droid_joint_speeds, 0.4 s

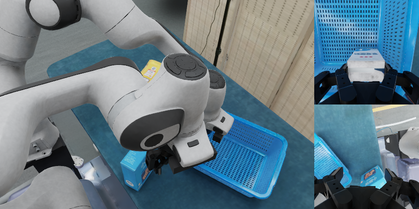R joints -4 -54 2 -159 1 105 54, 273 -259 331, 0 -1 -100, -98 21 -1, 85. L joints -11 31 -31 -112 23 137 -35, 466 -150 102, 0 0 -100, -91 -42 1, 60. Camera 60 -496 947, 35 53 -77, 83 -55 0

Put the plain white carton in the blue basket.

[0.00, 0.00, 0.00, 0.00, 0.00, 0.00, 0.00, 0.00, 0.01, -0.03, -0.01, 0.01, -0.02, -0.04, 0.01, 0.11]
